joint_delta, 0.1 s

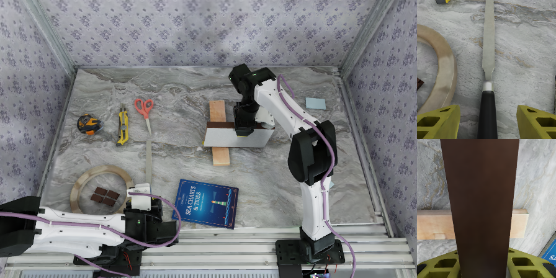R joints 25 121 111 -76 -7 113, 373 -104 127, -1 13 -99, -100 -4 1, 22. L joints -85 63 23 -50 -52 -90, 145 196 76, 78 9 -62, 12 -99 -1, 44. Camera -144 3 971, 49 0 -87, 0 -100 0

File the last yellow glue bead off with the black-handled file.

R501502492511500498478 L502499496531503513501
